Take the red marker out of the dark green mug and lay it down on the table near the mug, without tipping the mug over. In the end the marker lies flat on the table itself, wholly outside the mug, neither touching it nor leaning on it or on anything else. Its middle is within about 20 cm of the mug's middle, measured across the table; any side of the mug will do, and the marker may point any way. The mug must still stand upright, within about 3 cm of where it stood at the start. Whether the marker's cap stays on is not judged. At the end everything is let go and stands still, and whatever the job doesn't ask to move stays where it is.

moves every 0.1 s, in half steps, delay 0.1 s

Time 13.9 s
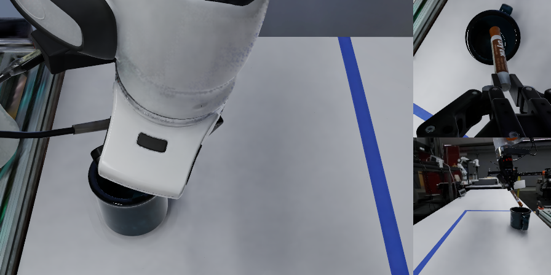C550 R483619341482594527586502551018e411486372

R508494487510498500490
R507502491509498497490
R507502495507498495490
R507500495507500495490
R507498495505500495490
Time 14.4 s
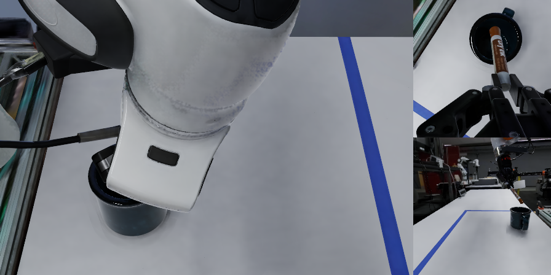C550 R483618340478593530585503552018e413486370

R507498495505500495490
R505498497
hold
hold
hold
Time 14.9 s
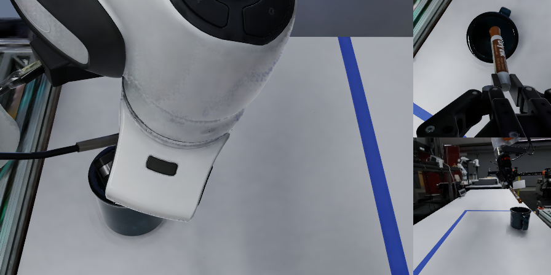C550 R484617339481593532585500552018e414486370

hold
R514502504508506503490
R529502509517510507490
R547510511526516512490
R557520509534518515490
R562534508538520518490
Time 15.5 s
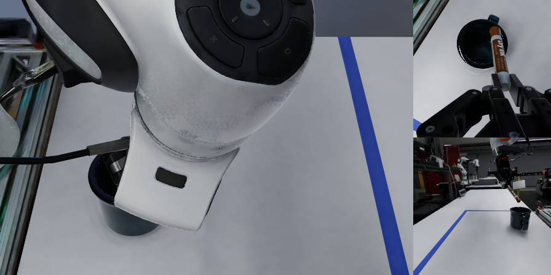C550 R487616342481589542589497546018e420487368

R562546506539520520490
R558560503539520520490
R554568502539520520490
R547580499539522520490
R541586498539522520490
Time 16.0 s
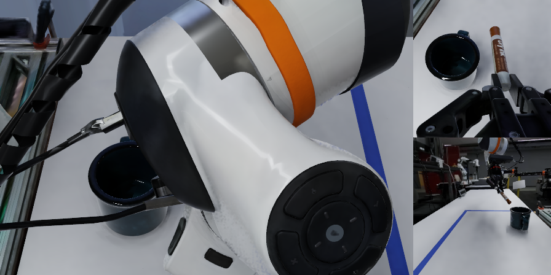C550 R497624345482572566595495532018e443494358

R535594497537520520490
R531600497534516517490
R525582498524510514490
R520582499515506510490
R518582501507502507490
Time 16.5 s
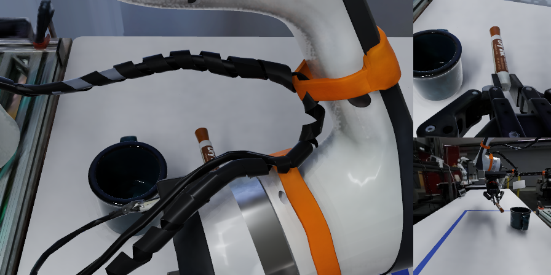C550 R503640345485555582598498520018e463509347

R516578502
R512560502
R508556499
R507552495
R505548495
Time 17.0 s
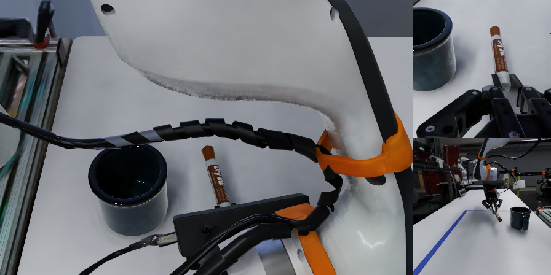C550 R504650346484551584598499519018e471519342

R503544496
R503540496
R502536498
R502532498
R502530498
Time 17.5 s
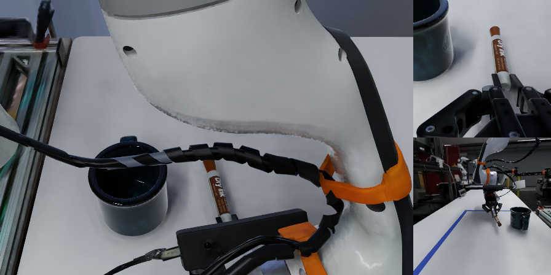C550 R505657346484551584598499519018e473524340

R502528498
R501526496
R501520496
R500516498
R500512498
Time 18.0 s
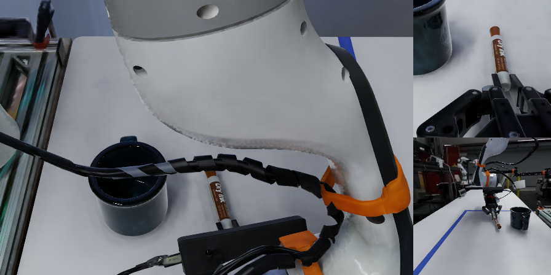C550 R505661346484551584598499520018e475526340

R500510498494500501490
R500508498494500501490
R500508498494502501490
R498506500
R496502501
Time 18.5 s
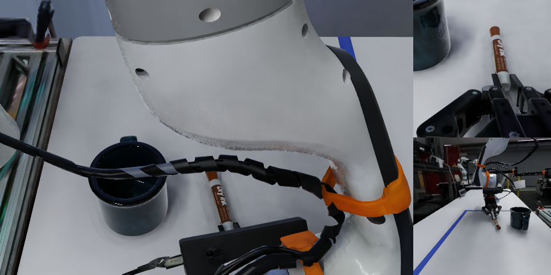C550 R506662346484552584598498520018e475526340

R493500503
R493498505
R493496503
R495494503
R498494502
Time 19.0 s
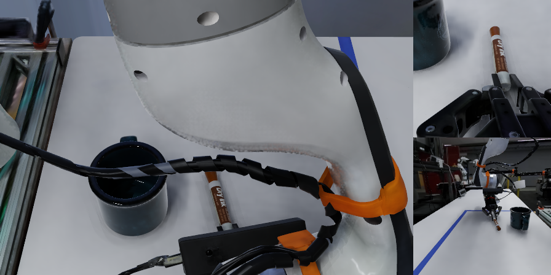C550 R505663346484553583598499519018e475526339

R500494500
R500494500
R500494500
hold
hold
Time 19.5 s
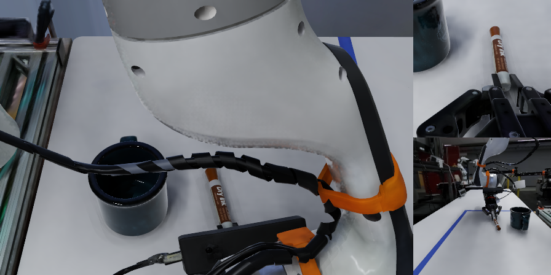C550 R505662346485553583598499518018e474526340

hold
hold
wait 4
R498502498500498502519
R498502500500498502519
R500502500500498500519
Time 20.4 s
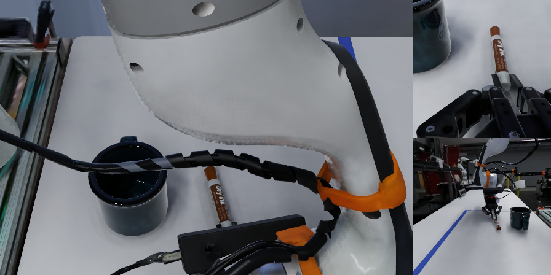C550 R505662346484553583598500519018e474525340

R502502498500500500511
hold
hold
hold
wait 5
R504488490502500500513
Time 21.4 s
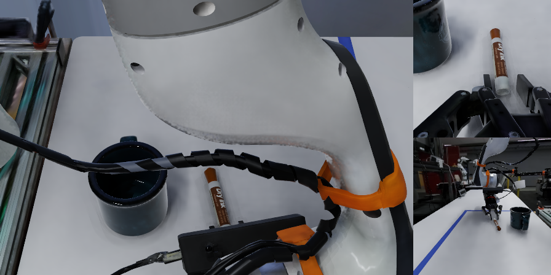C550 R505662346484553583598500519037e474525340

R502472484502500500513
R505442470502500500521
R504412460502500500512
R505392454502500500510
R505382452
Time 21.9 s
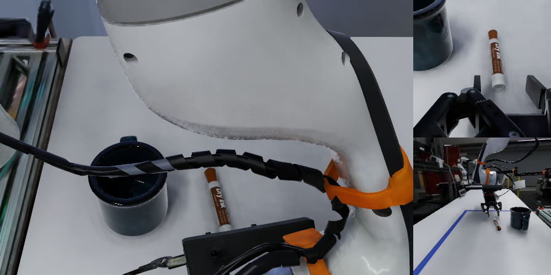C550 R506658342484554583598500519058e473524340

R503412470
R498444486
R494474501
R491488509506498503500
R490492511506498503500
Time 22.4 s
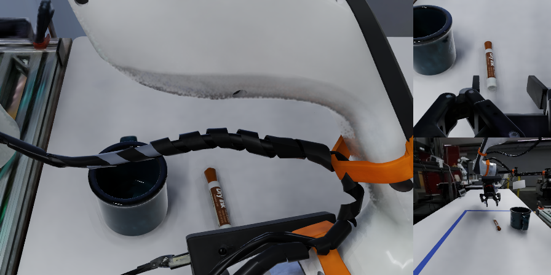C550 R508644335485555582598499518060e468517340

R491494509
R493496507
R495498503
hold
hold
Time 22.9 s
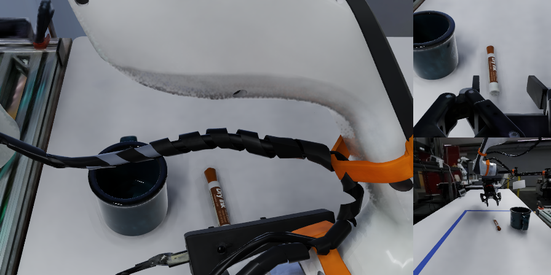C550 R507643336484553583598500519060e468517340

hold
hold
hold
hold
hold
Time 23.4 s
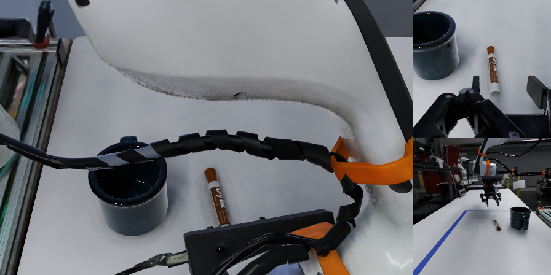C550 R507644337484553583598500519060e468517340

hold
hold
hold
hold
hold
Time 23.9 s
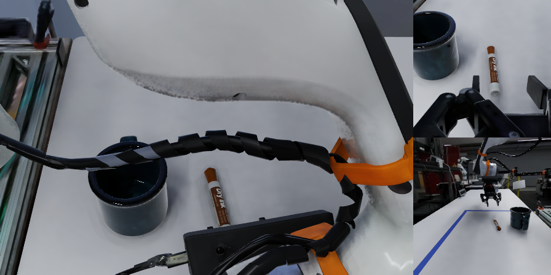C550 R507644336484553583598500519060e468517340

hold
hold
hold
hold
hold
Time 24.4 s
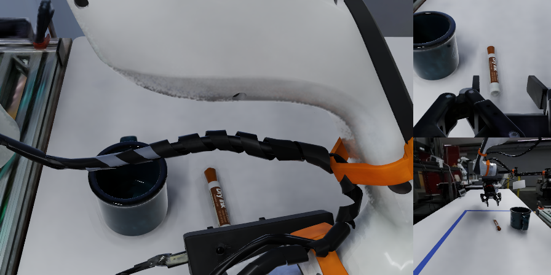C550 R507644336484553583598500519060e468517340

done
